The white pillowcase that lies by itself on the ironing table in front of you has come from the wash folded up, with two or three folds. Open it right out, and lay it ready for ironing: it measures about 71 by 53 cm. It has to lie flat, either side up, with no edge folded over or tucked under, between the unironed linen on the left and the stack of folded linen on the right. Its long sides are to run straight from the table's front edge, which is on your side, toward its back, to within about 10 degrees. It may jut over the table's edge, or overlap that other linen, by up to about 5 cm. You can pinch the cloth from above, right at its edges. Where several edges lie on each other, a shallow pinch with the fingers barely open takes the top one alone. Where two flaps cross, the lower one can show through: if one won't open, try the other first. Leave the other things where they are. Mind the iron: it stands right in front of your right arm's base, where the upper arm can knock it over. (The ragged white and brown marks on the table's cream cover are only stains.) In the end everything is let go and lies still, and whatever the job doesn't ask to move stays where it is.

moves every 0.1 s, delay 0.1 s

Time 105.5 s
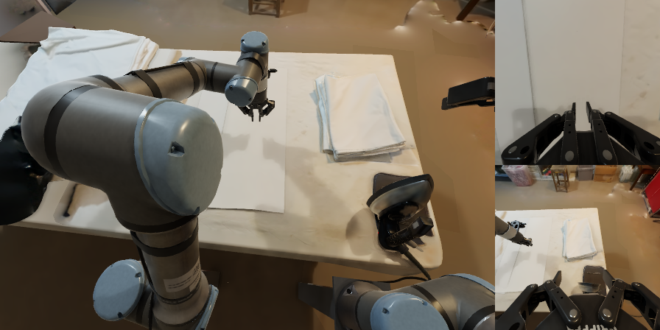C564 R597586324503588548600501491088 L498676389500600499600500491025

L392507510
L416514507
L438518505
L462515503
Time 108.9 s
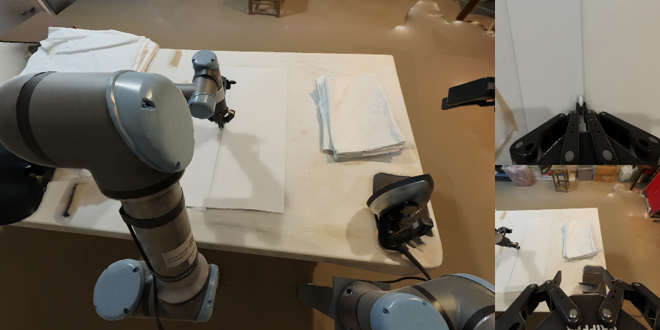C564 R597586324503588548600501491088 L465691392500600500599500488009

L500500500499500500492
hold
hold
L501492501
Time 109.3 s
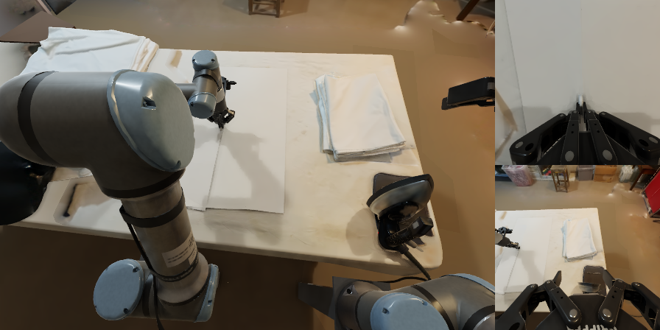C564 R597586324503588548600501491088 L465691392500600499599500488009

L501484501
L503463500
L505443500
L495426501
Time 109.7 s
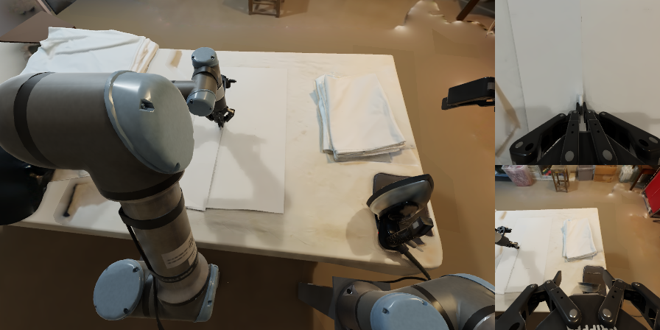C564 R597586324503588548600501491088 L465688392500600499599500488009

L485415502
L463417505502499500492
L443423507
L425440509
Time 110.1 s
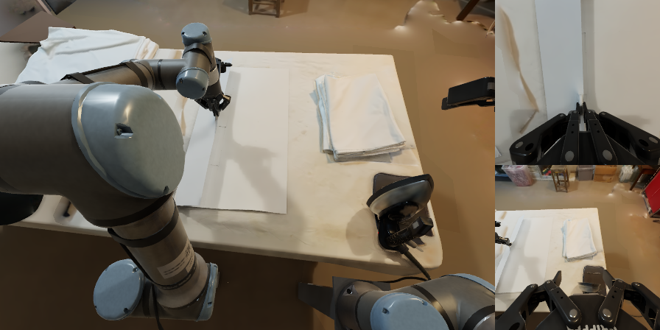C564 R597586324503588548600501491088 L462669393500600499599500488009

L412455511
L404475511
L400490511
L400510510500499500491
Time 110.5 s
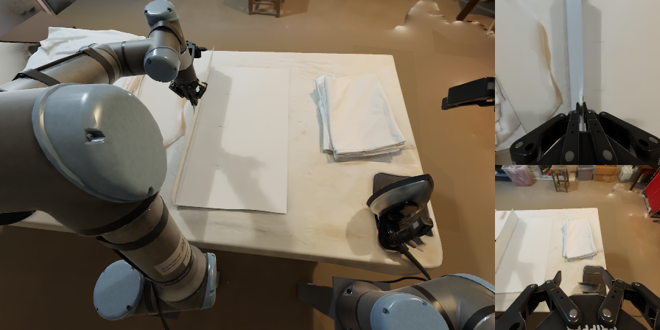C564 R597586324503588548600501491088 L442658395500600500599500489009

L402525510500498500492
L411545508
L419561507
L435573504
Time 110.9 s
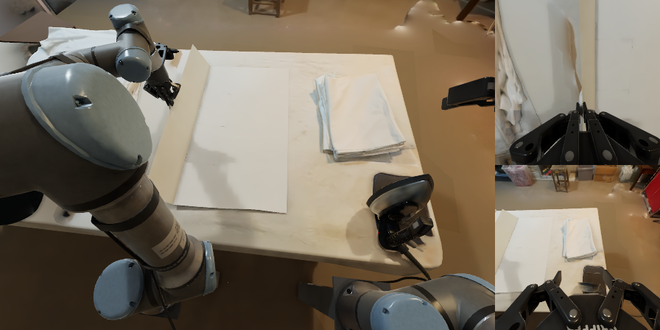C564 R597586324503588548600501491088 L418663398500600500599500490009

L449581503501498500492
L466574501
L479565500
L489545500500499500516
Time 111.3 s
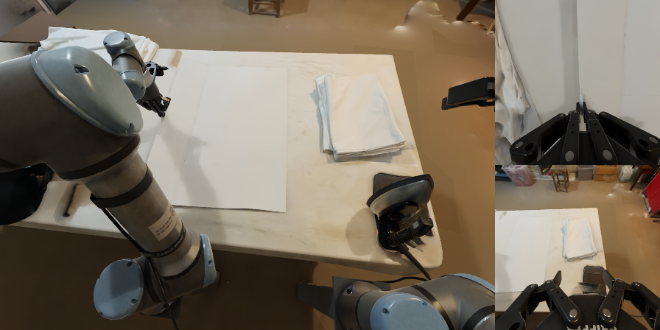C564 R597586324503588548600501491088 L405681399500600500600500491009

L494529500500500500515
L497516500500500500515
L499508499500500500515
L500504499500500500508
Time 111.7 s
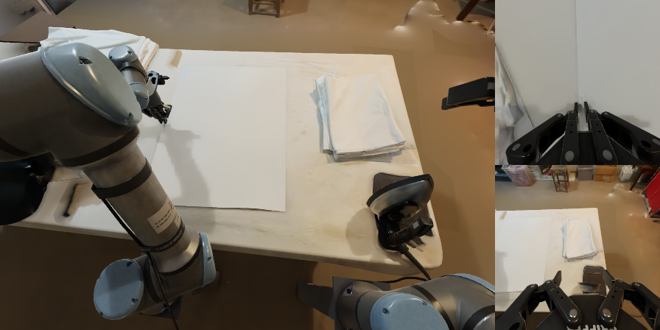C564 R597586324503588548600501491088 L403689399500600500600500491021

hold
hold
hold
hold
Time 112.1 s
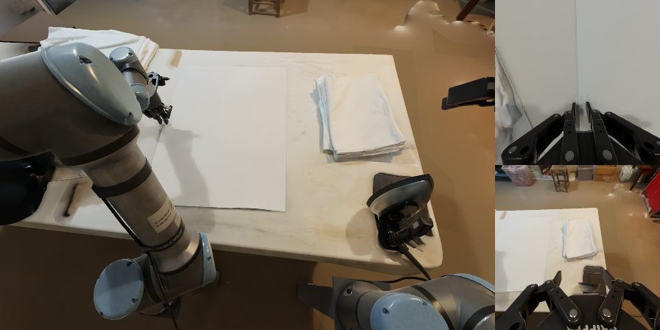C564 R597586324503588548600501491088 L403690398501600500600499491025

hold
hold
L500492500
L500485500
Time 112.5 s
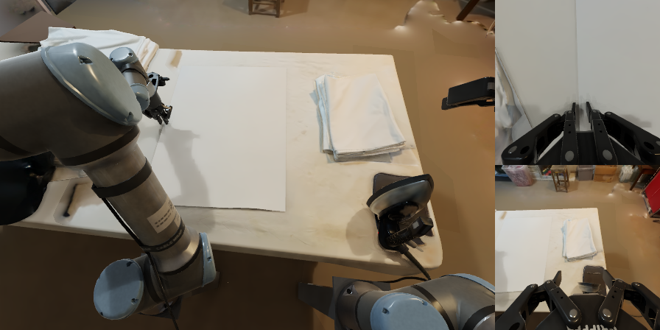C564 R597586324503588548600501491088 L403690398501600500600499491025

L502466495500500500540
L504447492500500500540
L510430480500500500540
L516418469500500500540
